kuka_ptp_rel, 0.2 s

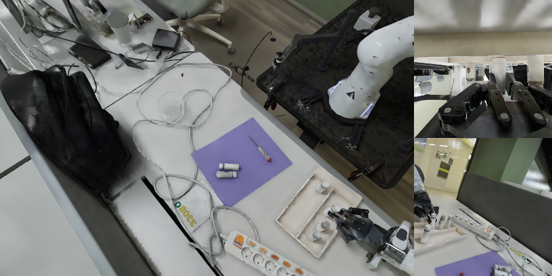R joints 75 56 -25 -99 -22 96 150, 396 228 62, 8 -93 -35, 100 7 4, 22. Camera 835 95 983, -29 -35 -89, -75 66 -1

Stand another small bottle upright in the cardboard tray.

PTP_REL {A1 0.17, A2 0.81, A3 -0.27, A4 0.49, A5 0.54, A6 0.28, A7 -0.42}
GRIP(0.1)
